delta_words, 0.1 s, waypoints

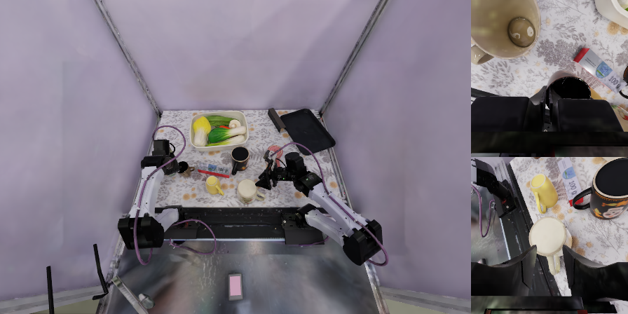R 100 795 339, -88 43 22, 38 35 86, 47. L -309 820 409, -10 88 47, 91 -11 40, 5. Camera 972, -1 86 51, 100 1 0

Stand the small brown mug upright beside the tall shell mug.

R right 5 down 15 near 5 tipaway 8 ccw 4 tipright 9 close 1 L left 25 down 30 near 20 tipnear 2 ccw 3 tipleft 4 close 5
